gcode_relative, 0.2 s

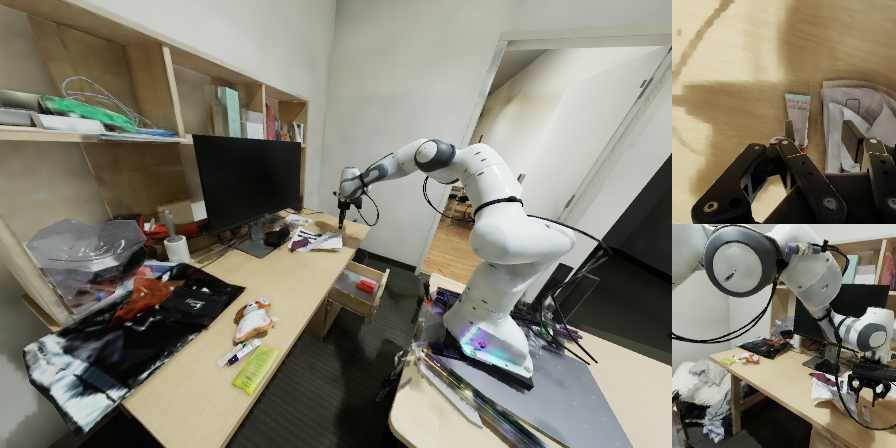R 672 -311 77, 3 -3 -100, -43 90 -4, 48. Camera 180 600 554, 46 -79 -42, -83 -54 12

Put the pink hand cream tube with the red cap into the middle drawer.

G91 G1 X6.7 Y1.2 Z-0.8 A0.0 B0.1 C0.1 S47.8
